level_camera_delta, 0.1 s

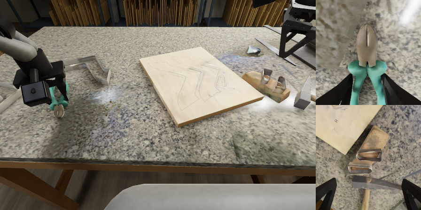R 316 176 378, 0 100 1, 51 -1 86, 89. L -280 296 315, 1 100 1, -91 1 -41, 40. Base. Camera 312, -1 72 70, 100 1 0

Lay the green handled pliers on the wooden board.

R500500500500500500501 L500497495497500499485 B500500500
